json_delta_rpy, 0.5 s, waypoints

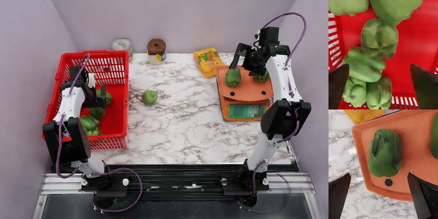R 467 -316 226, 58 9 -81, -19 -95 -24, 98. L 328 383 120, 39 7 -92, 11 -99 -3, 100. Camera -159 45 959, 49 0 -87, 0 -100 0

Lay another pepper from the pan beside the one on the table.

{"right": {"position": {"x": -6.3, "y": -5.4, "z": 5.3}, "rotation": {"roll": -3.1, "pitch": 0.9, "yaw": -0.9}, "grip": 0.93}, "left": {"position": {"x": -0.2, "y": 0.3, "z": 0.5}, "rotation": {"roll": -0.1, "pitch": 0.1, "yaw": 0.4}}}
